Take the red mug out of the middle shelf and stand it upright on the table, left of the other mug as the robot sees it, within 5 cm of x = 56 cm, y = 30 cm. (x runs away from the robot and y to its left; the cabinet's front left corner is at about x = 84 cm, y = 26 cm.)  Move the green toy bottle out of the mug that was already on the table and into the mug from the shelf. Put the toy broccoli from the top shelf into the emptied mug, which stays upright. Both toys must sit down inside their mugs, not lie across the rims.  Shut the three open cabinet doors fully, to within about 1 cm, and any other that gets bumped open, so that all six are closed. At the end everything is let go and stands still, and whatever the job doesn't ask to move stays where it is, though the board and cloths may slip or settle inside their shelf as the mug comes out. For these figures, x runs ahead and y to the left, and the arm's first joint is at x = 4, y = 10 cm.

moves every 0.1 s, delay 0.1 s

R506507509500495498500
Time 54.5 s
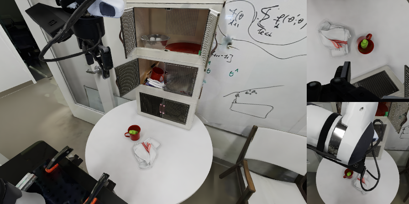C539 R460554347489598516428481567087e401462241

R513514517501491496500
R523525532501484492500
R531534542501478489500
R540543553500473487500
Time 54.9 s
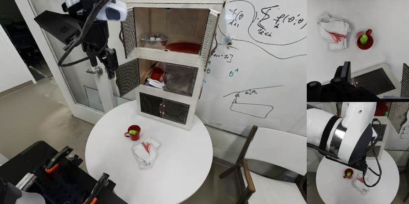C539 R464559353493598518420484558087e405461248

R546547560500469485500
R550550565500467484500
R552552568500466483500
R549551570502466481500
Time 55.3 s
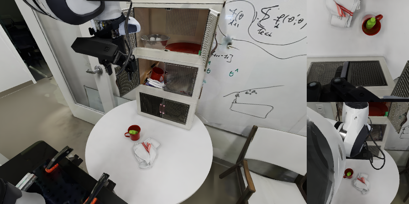C539 R476573370503598520405497530087e417458267

R546550571504466479500
R540547570507467477487
R534544568509468476487
R527539566512469475472
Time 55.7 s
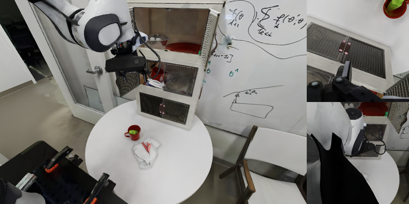C539 R487587389517594530402518498074e427462289

R521536565514470475482
R517533562516472475473
R516532559517474475483
R516531558519475475490
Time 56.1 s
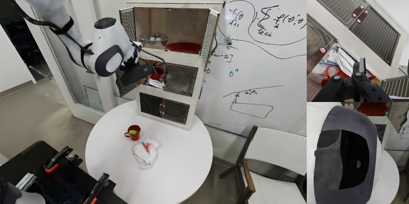C539 R490597406528581551414545475046e437473305

R514530559520474475500
R513529558519475476500
R512528556519477477500
R512522548516482481500
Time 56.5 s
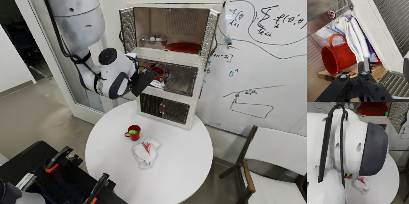C539 R492605421530563572436569466044e450488317

R510516540513486485500
R510508528508491490500
R509501518505495494500
R508496511503497496500
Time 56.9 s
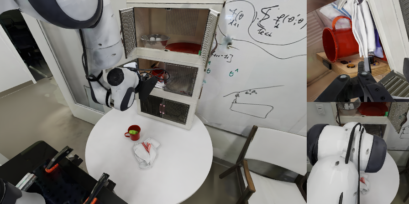C539 R493611429527553580447578467044e457501324

R506493507502498497500
R505494505502498498500
R504496503
R503497502
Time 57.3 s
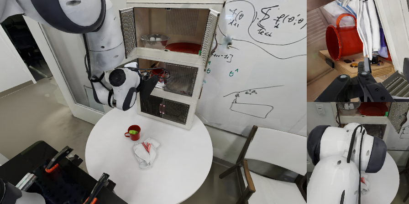C539 R494610430527551581449579467044e458503324

R502499501
hold
hold
hold
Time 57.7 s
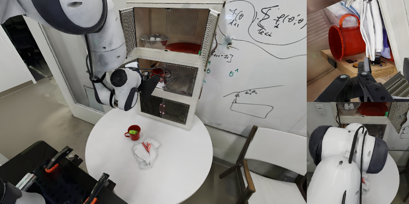C539 R495609430527550582450580467044e459503324

hold
hold
hold
hold
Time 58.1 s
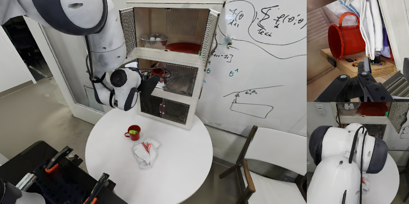C539 R494609431527550582450580468044e459504324

hold
R506501507
R511502515500498500500
R520503530500497501500
R527506541500496501500
R532507553501498500500
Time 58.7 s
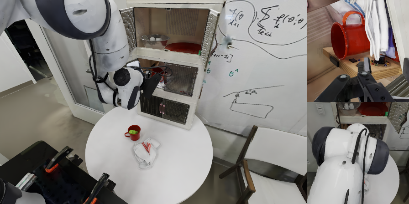C539 R497609435525549583452581467044e460506324

R533509560502500499500
R526511561501502498500
R518513559500502498500
R510514554498503498500
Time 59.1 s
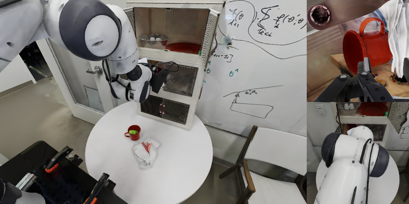C539 R507610451526548584454583467044e463516327

R506514549496503498500
R502515542495503497500
R500514537493503497500
R499514531493503497500
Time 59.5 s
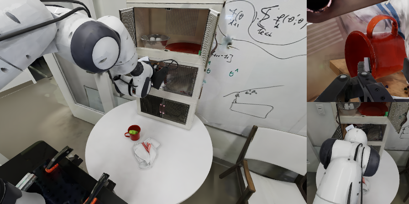C539 R508613462528550582455582465044e459525332

R498514527493503498500
R496512516495502498500
R494511507497501498500
R494508500498501499492
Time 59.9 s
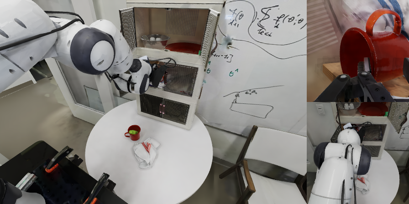C539 R507617467530553579456581462044e455529336

R495505496498501499492
R493503493498501500485
R491503491498501500492
R489503491498501500480
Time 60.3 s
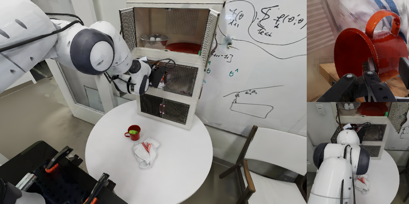C539 R507617466530553579456581462027e454529336

R489503490498501500486
R489502491498501500475
R490500492498501500485
R491498493498502500487
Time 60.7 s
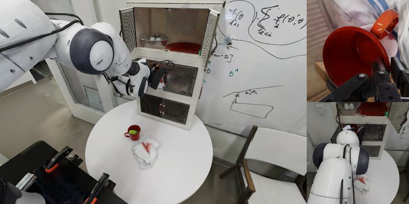C539 R506619465530553579456581462010e454529337

R492496495498502500493
R493493496499501500493
R493493497498501500493
R494493497
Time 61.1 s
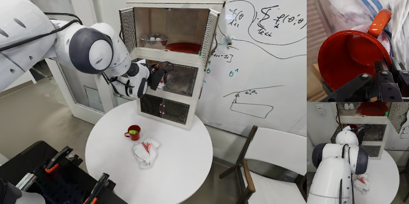C539 R505620464531554579456581462007e453529337

R494493497
R494493497
R495494497
R497496498
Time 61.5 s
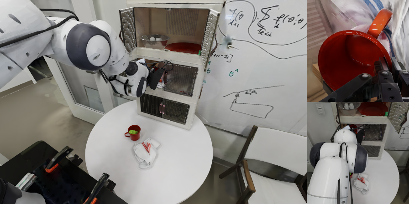C539 R504619464531554578456581461007e452527337

R499498498
hold
R501502500
R501502501
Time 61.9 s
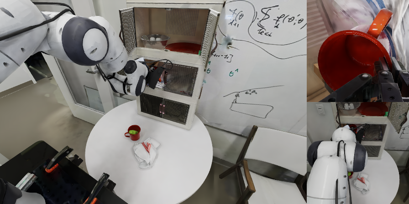C539 R504618463531555577456581461007e451525337

R500502502
R500502502
R500502502
R500502502
R500502502
R500502502
R501498499501499499493
R502494497502498498493
R503489493503497497493
R504485489504496497493
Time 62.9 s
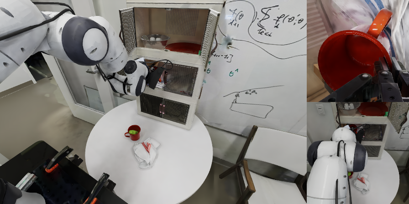C539 R504618463531554578456581461007e451525337

R504482483504495496493
R503479479505494497493
R498477468505492499493
R493476458505490500493
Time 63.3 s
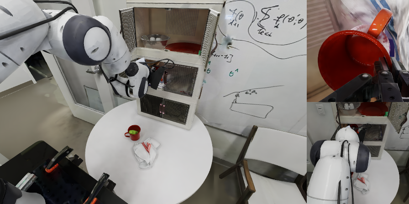C539 R506615460530550581461584462007e454523335

R485484447502491503493
R477491440499492505493
R466500440495494507493
R457507443492496508493
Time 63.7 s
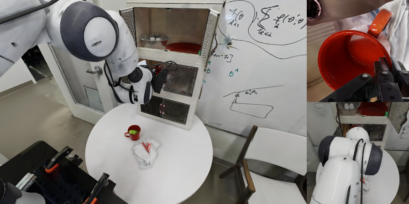C539 R505613445523549584462584461007e461515328

R449519444487498508493
R443528444485500508493
R441534446483503507493
R442535448481505505493
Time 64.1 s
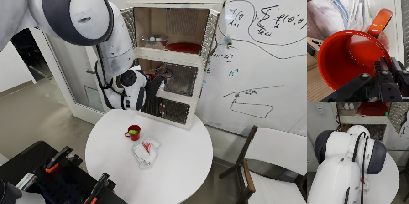C539 R494621433519559578456576453007e459508327

R440538451480505503493
R439540452480504502493
R440541455481503501493
R443541459482502501493
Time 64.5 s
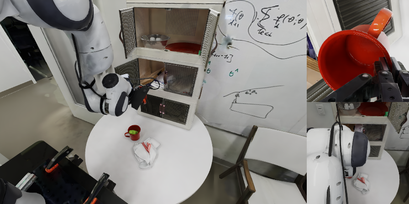C539 R473637418519575563448562441007e445504333

R445541464483501501493
R445542469485500501493
R445545474486499501493
R444549477486499501493
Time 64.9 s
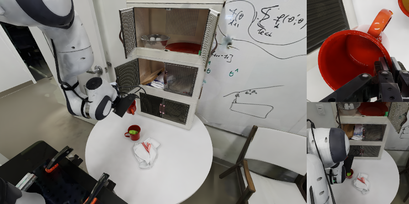C539 R454650408518585549445550433007e431506338

R447550480487499501493
R449549484488499501493
R453549489489499502493
R455550491489499502493
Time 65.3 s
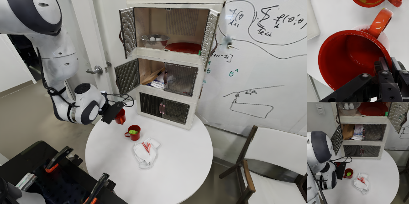C539 R437665400515592536445538426007e418511343

R460549493490500501493
R463548494491500501493
R471540497493500501493
R477533499494500500493
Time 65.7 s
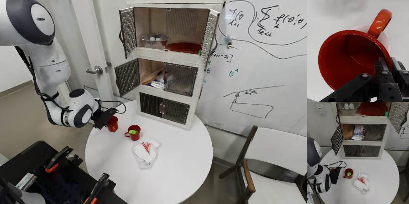C539 R424677396513596526445529422007e409518345

R489522502497500500493
R497513504
R500507505
R502505504
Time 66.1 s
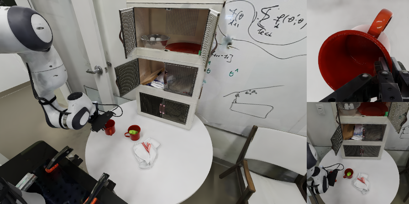C539 R421682396512596524445527421007e405523346

R501504503
R500504502
R500503501
R500502500
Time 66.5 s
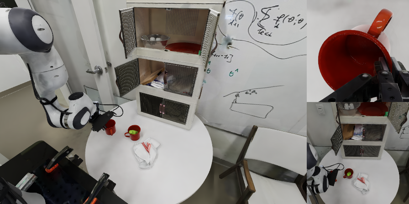C539 R421683397513596524444527421007e405523346

hold
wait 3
R499508500
R499517501
R499525501
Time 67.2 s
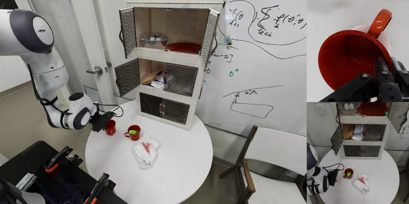C539 R421684397513596524444527421007e405525346

R499530501
R499526501
R499521502
R499515503
